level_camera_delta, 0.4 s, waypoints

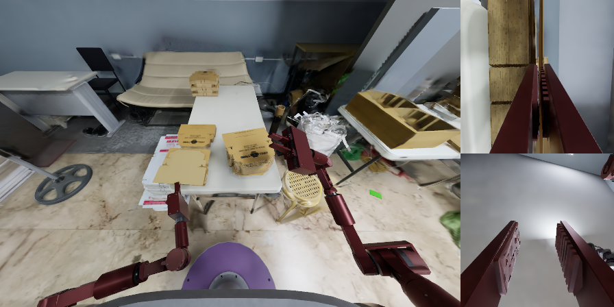R 142 294 295, -88 -47 -7, -4 21 -98, 28. L -257 593 282, -32 -1 95, 1 -100 -1, 1. Camera 637, 1 77 63, 100 -1 0

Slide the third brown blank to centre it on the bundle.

R500500500500500500501 L501500500500501500522
